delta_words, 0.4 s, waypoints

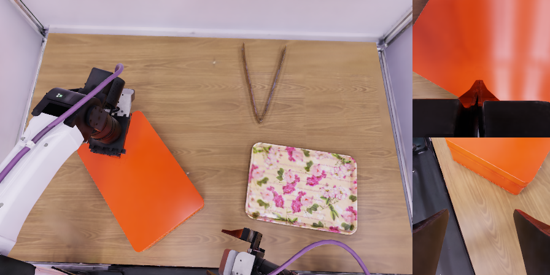R 29 610 -70, -85 40 35, 37 -1 93, 86. L -218 639 158, -2 99 11, 99 3 -14, 0. Camera 752, 0 96 29, 100 0 0

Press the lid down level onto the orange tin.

R tipaway 0 open 1 L right 93 down 2 near 109 cw 18 tipright 2
